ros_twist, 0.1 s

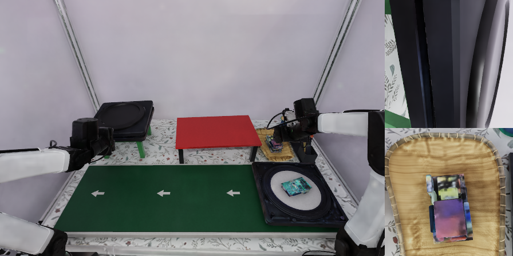R 456 -373 115, 63 4 -78, 5 -100 0, 78. L 398 345 178, 91 2 -41, 41 0 91, 40. Camera -200 -4 667, 80 3 -60, 2 -100 -2

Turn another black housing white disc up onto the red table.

right_twist: {linear: {x: 0.000, y: 0.000, z: 0.000}, angular: {x: 0.00, y: 0.00, z: 0.00}}
right_gripper: {position: 0.078}
left_twist: {linear: {x: 0.002, y: -0.001, z: -0.004}, angular: {x: 0.00, y: 0.00, z: 0.00}}
left_gripper: {position: 0.039}
